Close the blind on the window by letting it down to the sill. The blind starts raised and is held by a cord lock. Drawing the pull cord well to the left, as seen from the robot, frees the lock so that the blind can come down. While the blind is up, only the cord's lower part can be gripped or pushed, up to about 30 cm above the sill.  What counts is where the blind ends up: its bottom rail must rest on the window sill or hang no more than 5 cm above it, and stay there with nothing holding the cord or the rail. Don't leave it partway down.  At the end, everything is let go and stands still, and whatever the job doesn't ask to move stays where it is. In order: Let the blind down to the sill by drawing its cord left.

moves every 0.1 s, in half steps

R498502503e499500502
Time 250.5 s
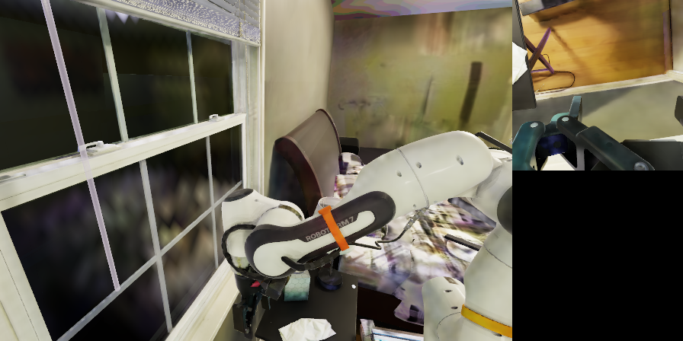C520 R500645365513599490451498413088e602542343

R489508517502502504500e494500501
R478516536504504509500e488500504
R466526561507508516500e481502507
R459538588509510520500e474502512
R456546612511512524500e469504516
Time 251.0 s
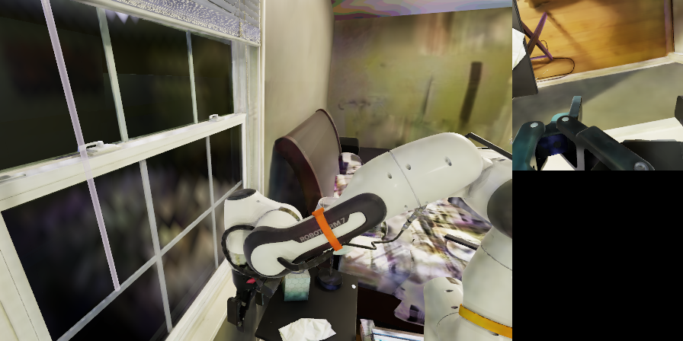C520 R494649372505600493447496415088e599542344

R454552632515512526500e464504520
R457554650520512529500e461506525
R462552665523514531500e457508530
R473550674526514530500e460510534
R485544682527514531500e459512538
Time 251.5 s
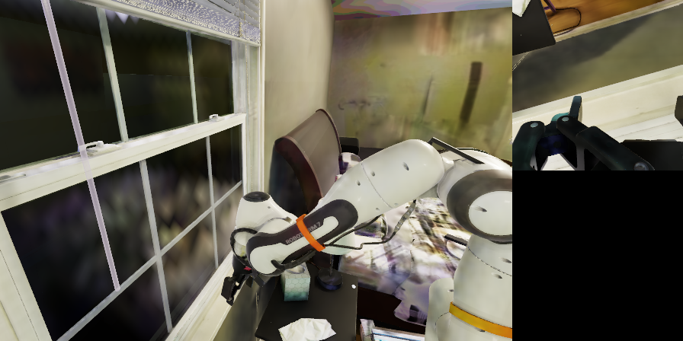C520 R485658401484599505438494422088e592543349

R497540685532514532500e462512542
R509534685535514531500e464514546
R523528680536514530500e468516551
R536520672534512529500e471518553
R545514661535512527500e478518554
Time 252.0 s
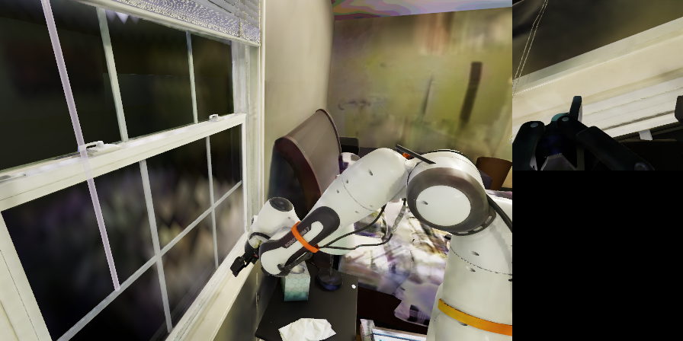C520 R488663437465589528430496429088e585546358

R553508645534510524500e482518555
R556504628534510521500e486518553
R558500610530508519500e490518550
R559496594529508518500e493516545
R557494578525508516500e498516541
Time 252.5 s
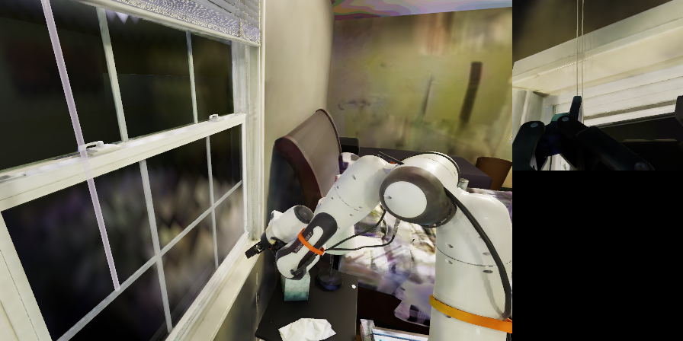C520 R499664461457576549425500434088e582550367

R551494561521506511500e500512533
R542494546516504508500e502510527
R528494527513502506500e502506515
R516494512508500503500e502502508
R508496503
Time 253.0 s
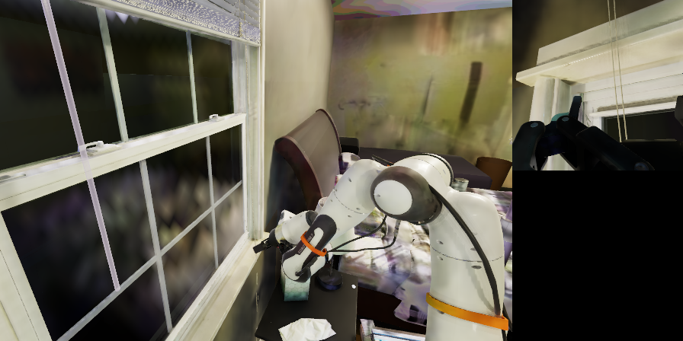C520 R505663469455569556422501437088e582551372

R504494500
R506494499
R506494499
R506496499
R506498499
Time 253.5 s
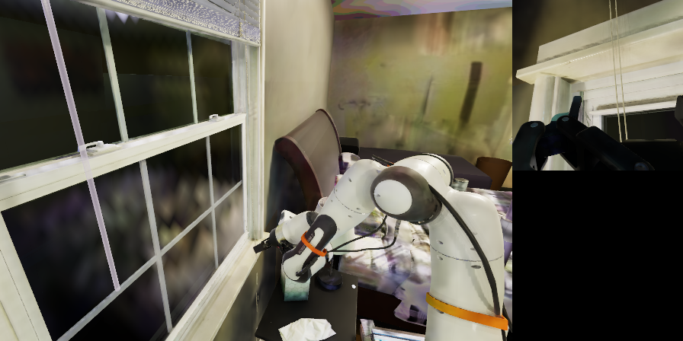C520 R506663469455569557423502436088e582551372

R504498498
hold
hold
hold
hold
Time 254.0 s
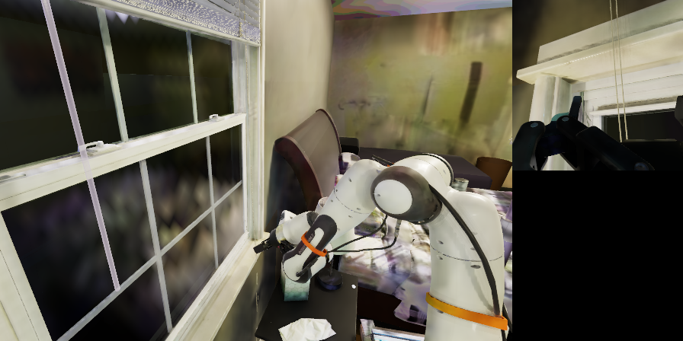C520 R506663469455569557423502436088e582551372

hold
hold
hold
hold
hold
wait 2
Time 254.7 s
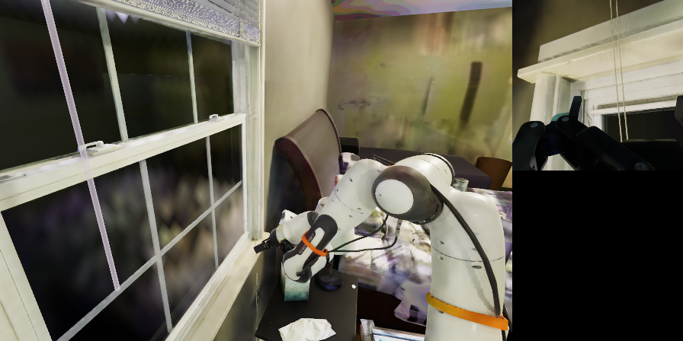C520 R506663469455568557423502436088e582551372

R487520518500500500472
R477534533500500500472
R468546544500500500475
R467542545500500500485
R465542549502500501465
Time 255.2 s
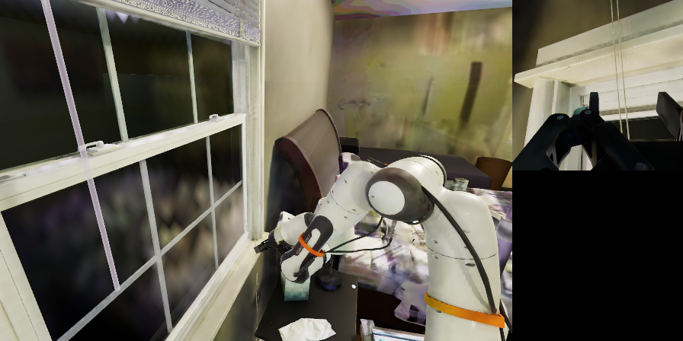C520 R505666470455569556423502436060e580553374

R466540547502500501471
R468536546502500501475
R471534543502500501484
R473530540503500502494
R475528536
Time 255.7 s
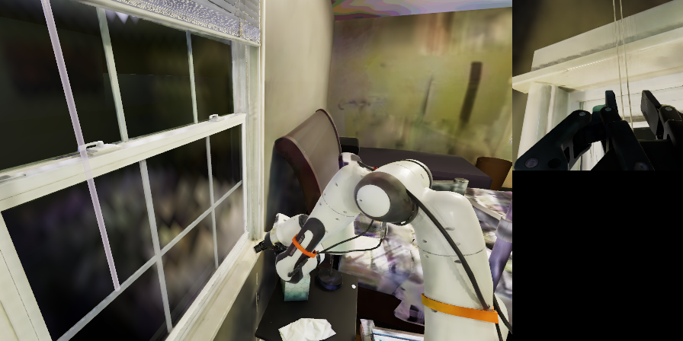C520 R501670475455569556423502436031e577557379

R476526534
R477526533
R477524533
R481520530
R484516525
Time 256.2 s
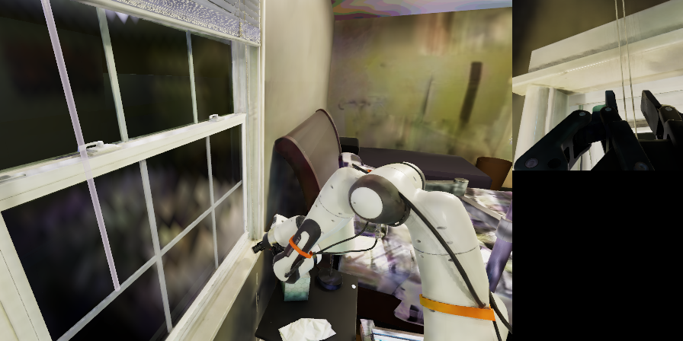C520 R500673477455569556423502436031e575559382

R486514522
R487512520
R488512519
R488512519
R490512515
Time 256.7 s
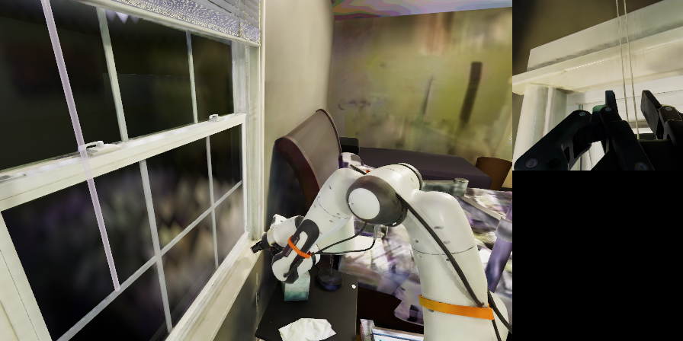C520 R498673479455569557423502436031e574561383

R494510513
R497506508
R500502504
hold
R501496498
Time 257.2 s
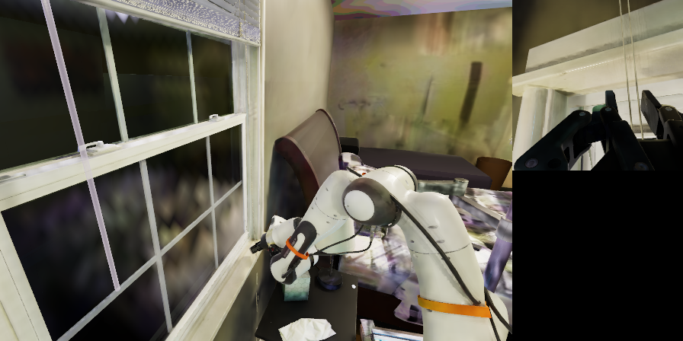C520 R498675480454568557423502436031e573562385

R502496497
R502496497
R502496497
R502496497
R502496497
R502496497
R502496497
R502498497498500499469
R502498497498500499469
R503500495498500499473
R503500495498500499483
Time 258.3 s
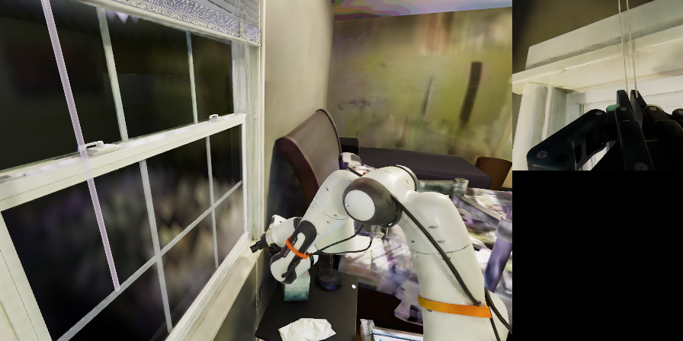C520 R497674481454568558423502436006e573562384

R503502495498500499492
R503502495
R503502495
R503502495
R502502497
